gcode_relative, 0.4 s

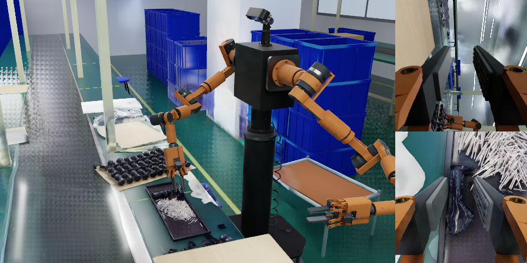R 466 110 43, -3 34 -94, 99 11 0, 29. L 217 749 221, 98 -18 0, 1 0 100, 26. Camera 940 1679 915, -32 -88 -34, -94 34 0

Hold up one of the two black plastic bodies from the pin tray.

T1 G91 G1 X0.1 Y0.6 Z-4.1 A0.0 B0.0 C0.0 S30.9
T2 G91 G1 X0.0 Y0.0 Z0.0 A0.0 B0.0 C0.0 S27.9
